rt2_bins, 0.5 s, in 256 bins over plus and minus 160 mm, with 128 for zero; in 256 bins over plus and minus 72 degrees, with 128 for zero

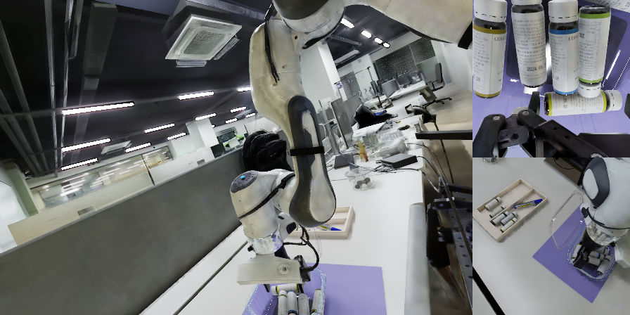R 502 123 20, 17 -13 -98, 91 40 10, 83. Camera 138 466 434, 71 -70 -6, -67 -64 -38

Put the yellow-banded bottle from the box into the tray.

0 126 127 128 128 128 128 1
